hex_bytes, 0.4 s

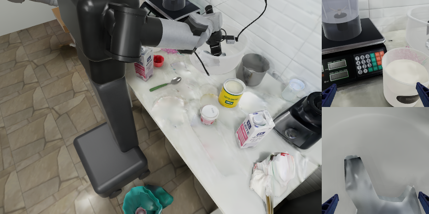R 334 825 921, 44 89 15, -1 17 -99, 103. L -186 643 1105, 92 25 30, 32 -1 -95, 103. Camera 858, 0 82 57, 100 0 0

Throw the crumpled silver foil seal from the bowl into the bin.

7DA81185B800800800005800800800800800800000
